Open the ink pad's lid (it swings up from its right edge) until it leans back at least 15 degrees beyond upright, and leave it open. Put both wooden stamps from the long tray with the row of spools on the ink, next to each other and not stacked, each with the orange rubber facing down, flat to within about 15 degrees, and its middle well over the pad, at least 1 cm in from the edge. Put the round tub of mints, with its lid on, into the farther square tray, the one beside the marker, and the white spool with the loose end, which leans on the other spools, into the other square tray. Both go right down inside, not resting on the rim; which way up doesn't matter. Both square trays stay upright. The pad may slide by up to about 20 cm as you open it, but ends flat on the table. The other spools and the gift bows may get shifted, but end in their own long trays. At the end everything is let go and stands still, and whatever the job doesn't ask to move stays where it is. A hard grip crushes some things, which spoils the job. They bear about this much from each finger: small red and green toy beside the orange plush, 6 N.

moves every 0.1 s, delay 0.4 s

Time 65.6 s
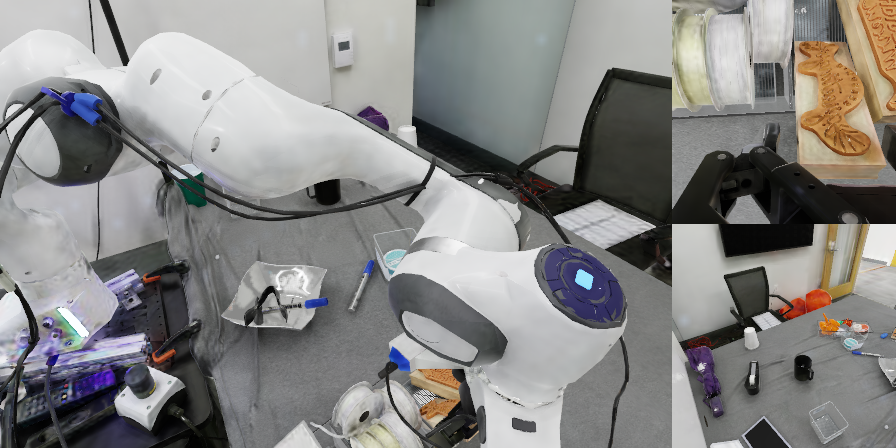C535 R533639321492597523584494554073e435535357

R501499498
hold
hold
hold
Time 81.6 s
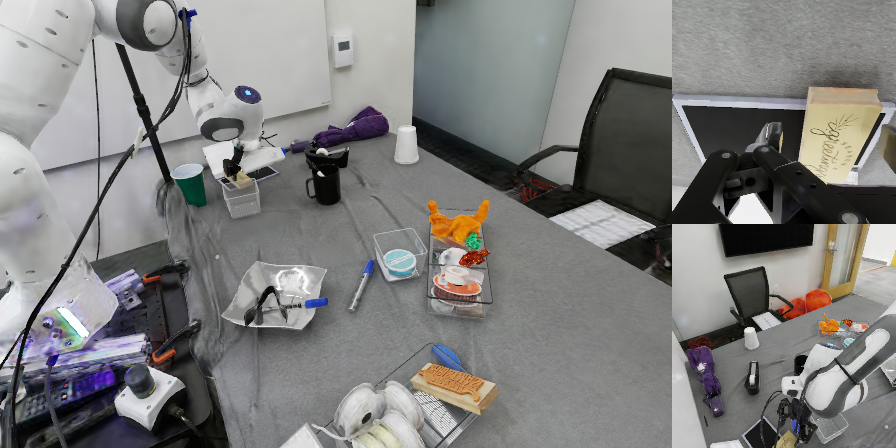C535 R414643540473588540419502442070e402508436

R526457441489517506500
R531470441487522508500
R536480440486525509500
R539485440486527509500
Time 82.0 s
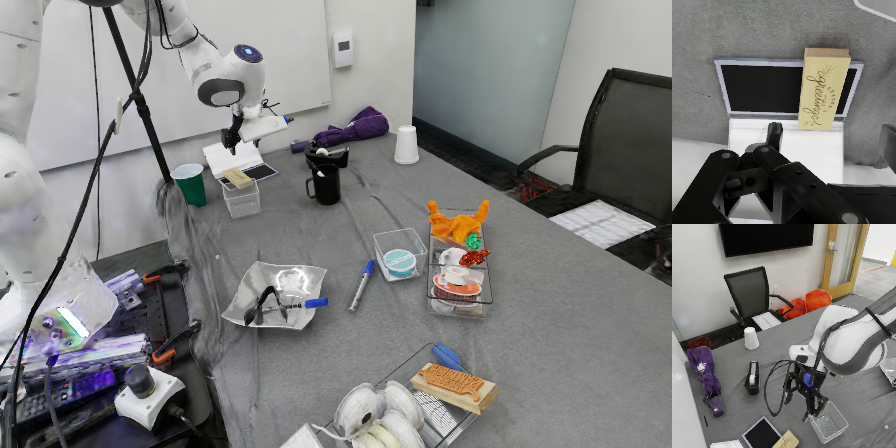C535 R421618531473588540417499445070e395493424

R541487441486527509500
R542487441486527509500
R542486442486527509500
R542485444486527509500
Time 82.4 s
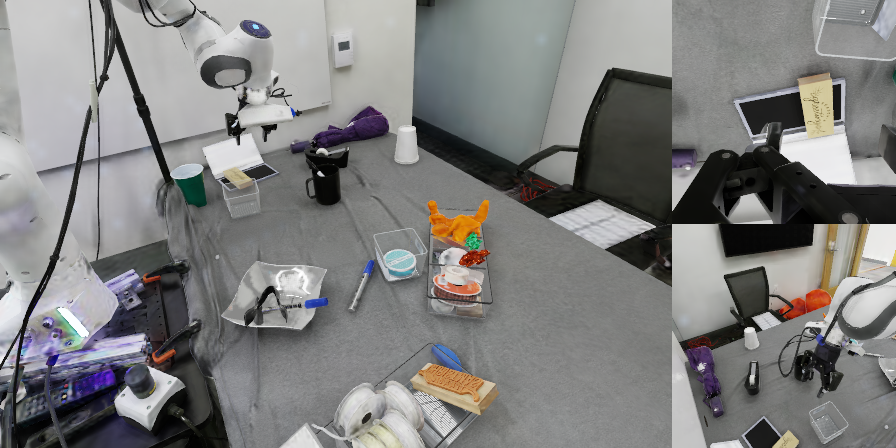C535 R433610515475590535407487467070e390486414

R542485446487527510500
R542484448487527510500
R544485449487527510500
R545487449487527509500
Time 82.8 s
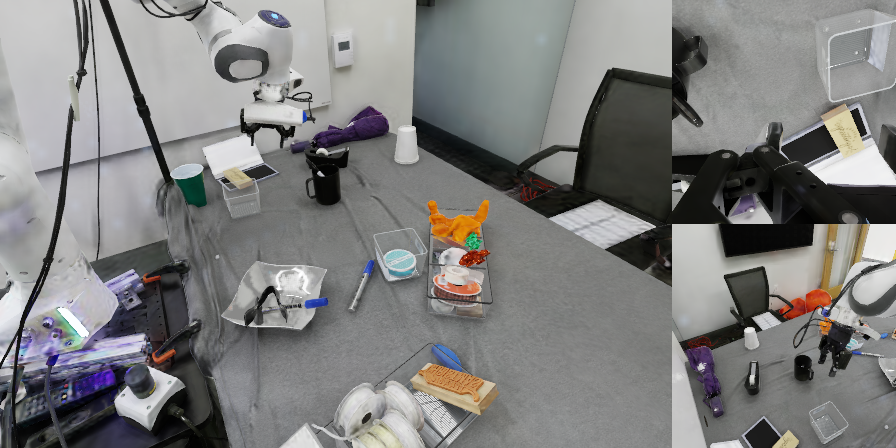C535 R447606498477593528403477496070e390483409

R545489449487527509500
R544491448487527510500
R544494448487527510500
R546497448487528510500
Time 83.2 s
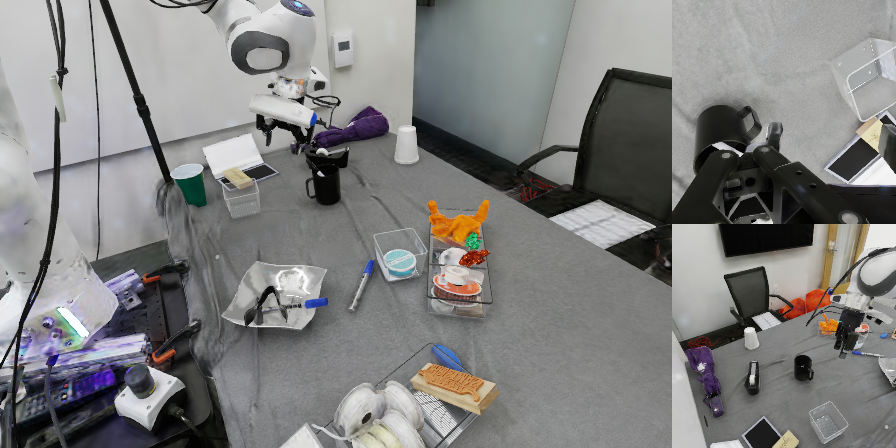C535 R461602481476594523408470526070e391483405

R546501447487527510500
R547503446487527510500
R547506445488528508500
R547507444489528506500
